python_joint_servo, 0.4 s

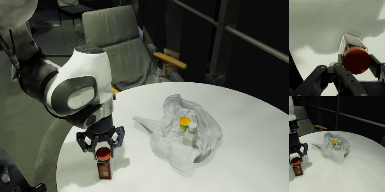R joints 43 10 -27 -153 10 162 126, 403 97 99, 0 0 -100, 87 -50 0, 45. Camera 134 -377 648, 58 62 -53, 73 -68 0
arm.servo_j([0.747, 0.167, -0.473, -2.674, 0.181, 2.819, 2.202])
arm.gripper.move(0.045)

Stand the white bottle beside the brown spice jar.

arm.servo_j([0.750, 0.172, -0.475, -2.669, 0.185, 2.819, 2.202])
arm.gripper.move(0.073)
